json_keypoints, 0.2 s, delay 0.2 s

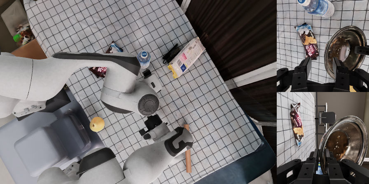R 438 -49 142, -4 100 -7, -1 7 100, 10. L 436 16 278, -1 38 -92, 3 -92 -38, 38. Camera 394 -125 1347, 5 8 -100, 87 -50 0
{"right": {"points": [443.2, -168.1, 151.2, 438.4, -49.7, 127.0, 438.3, -47.4, 157.3]}, "left": {"points": [437.6, -30.1, 389.0, 436.9, -11.2, 267.0, 435.1, 42.2, 289.0]}}

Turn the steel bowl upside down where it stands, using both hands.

{"right": {"points": [443.4, -168.2, 152.1, 440.1, -49.2, 133.7, 437.2, -47.9, 153.6]}, "left": {"points": [419.5, -24.2, 415.1, 410.6, -38.1, 285.3, 403.2, 61.2, 317.3]}}
